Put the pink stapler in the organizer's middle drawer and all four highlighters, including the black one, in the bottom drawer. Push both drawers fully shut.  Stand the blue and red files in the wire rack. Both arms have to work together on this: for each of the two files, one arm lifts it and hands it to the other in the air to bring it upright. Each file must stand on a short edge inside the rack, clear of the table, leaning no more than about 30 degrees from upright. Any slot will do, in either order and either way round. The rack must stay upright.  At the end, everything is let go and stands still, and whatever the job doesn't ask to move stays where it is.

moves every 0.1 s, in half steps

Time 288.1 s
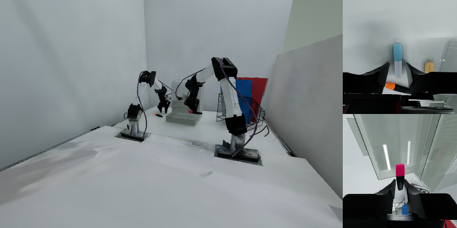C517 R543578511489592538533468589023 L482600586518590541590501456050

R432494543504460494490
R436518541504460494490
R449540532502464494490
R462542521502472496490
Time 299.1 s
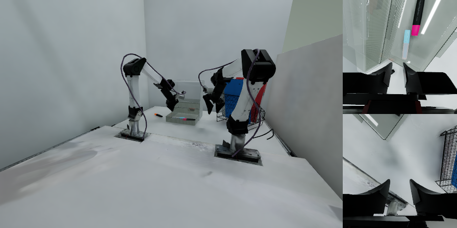C517 R568567472482589542592500540059 L506578532551580531497538408031

L416488501479470486500
L424492498479470486500
L423486504481468482500
L425484506482466480500
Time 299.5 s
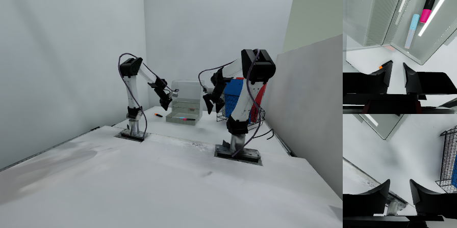C517 R568567472482589542592500540059 L492577534550580533513531406031

L438486501484472481500
L441488507480468480500
L447490510476464480500
L454494518469460481500
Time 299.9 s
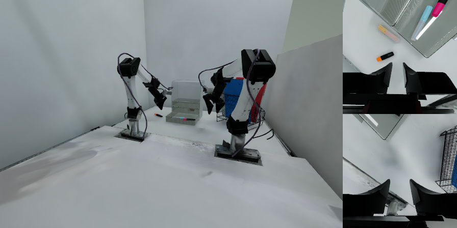C517 R568567472482589542592500540059 L479576538550579536534521408031

L462494527467456481500
L485494535465456483500
L499496540463456485500
L513500541459454487500
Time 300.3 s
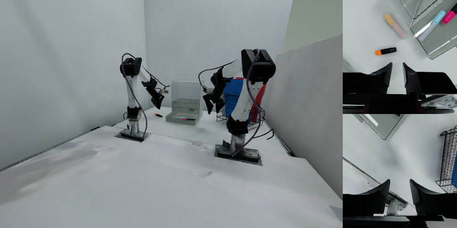C517 R568567472482589542592500540059 L475577543547581534552505415031

L520504544459454489500
L533508543456452492500
L539512541454452496500
L547514542454452498500
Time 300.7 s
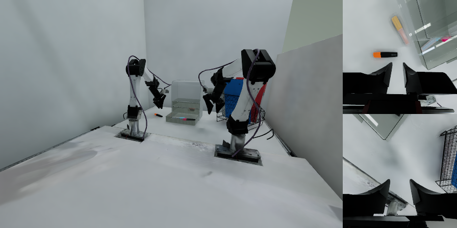C517 R568567472482589542592500540059 L479579552545585528568488428031

L553516540454454500500
L552516532454456502500
L544514526457460505500
L537510517463464505500
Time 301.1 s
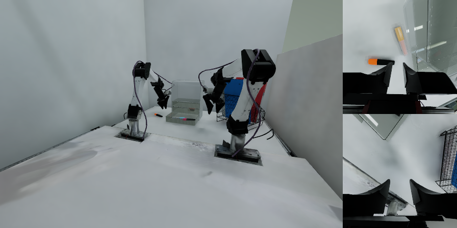C517 R568567472482589542592500540059 L487583559542589519579475444031

L522506504471474506500
L518502501476478504504
L516502501480480504500
L519502508482482504500
